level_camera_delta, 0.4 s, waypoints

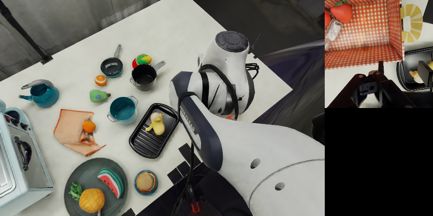R 141 653 288, -1 100 2, -68 1 -73, 55. Camera 858, 1 92 38, 100 -1 0

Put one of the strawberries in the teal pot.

R641522544498450498501
